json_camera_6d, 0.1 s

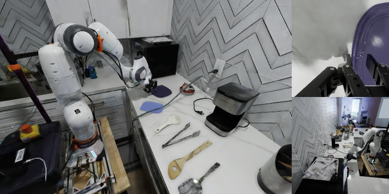R 61 -40 1018, 32 64 70, 76 -61 20, 31. Camera 573, -2 -82 -57
{"arm": {"position": [0.061, -0.040, 1.018], "rotation": [-0.558, -0.469, 0.684, 0.765, -0.611, 0.205], "gripper": 0.031}}

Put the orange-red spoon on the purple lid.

{"arm": {"position": [0.051, -0.065, 0.997], "rotation": [-0.596, -0.441, 0.670, 0.737, -0.631, 0.240], "gripper": 0.022}}
